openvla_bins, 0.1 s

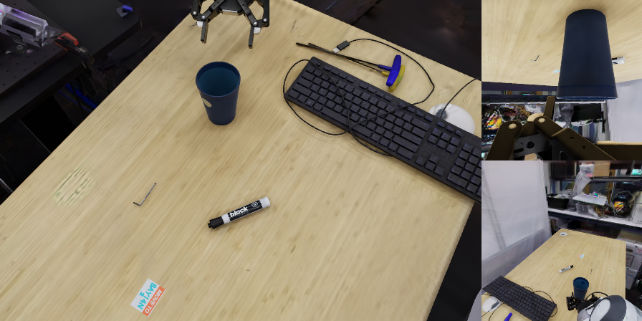R -27 -224 749, -14 99 4, 99 14 -8, 87. Camera 696, -1 -45 -89

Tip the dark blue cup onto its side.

127 137 129 128 128 128 255
